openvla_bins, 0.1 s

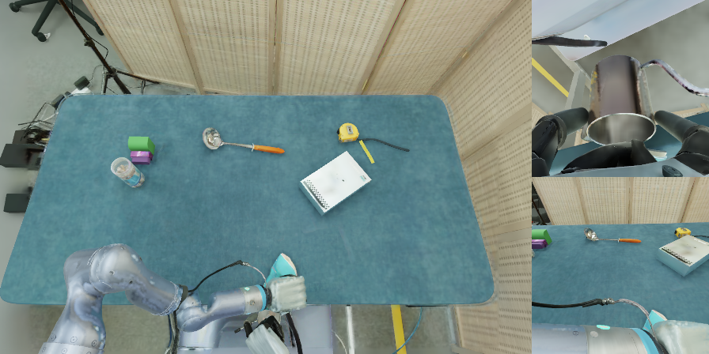R 4 406 793, 12 -8 99, -91 -40 8, 61, tips -7 89 121, -25 143 138, -26 77 91, -40 74 78, -56 68 70. L 51 334 792, -8 48 87, 100 0 9, 26, tips -5 95 114, 15 125 141, 25 76 97, 36 77 77, 51 74 68. Camera 869, 1 -36 -93

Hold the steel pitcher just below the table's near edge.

128 128 128 128 128 128 42 128 128 128 128 128 128 128 128 128 128 128 128 128 128 128 128 126 129 129 128 128 69 128 128 128 128 128 128 128 128 128 128 128 128 128 128 128
